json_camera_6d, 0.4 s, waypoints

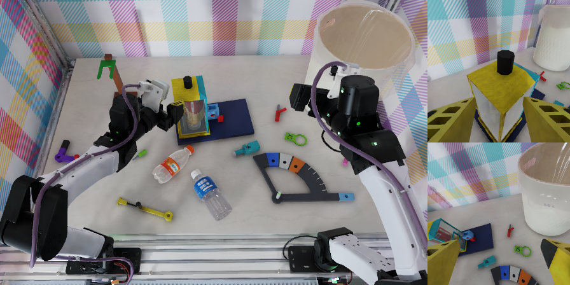R 249 -121 775, -11 -54 83, 97 12 21, 93. L -117 -123 911, 55 -57 61, 83 46 -32, 53. Camera 948, -1 -50 -87
{"right": {"position": [0.249, -0.121, 0.775], "rotation": [0.210, -0.830, -0.516, 0.971, 0.116, 0.208], "gripper": 0.093}, "left": {"position": [-0.117, -0.123, 0.911], "rotation": [0.096, -0.679, -0.728, 0.829, 0.459, -0.319], "gripper": 0.053}}

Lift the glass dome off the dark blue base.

{"right": {"position": [0.249, -0.121, 0.775], "rotation": [0.210, -0.830, -0.516, 0.971, 0.116, 0.208], "gripper": 0.093}, "left": {"position": [-0.110, -0.139, 0.891], "rotation": [0.083, -0.618, -0.782, 0.815, 0.494, -0.304], "gripper": 0.053}}
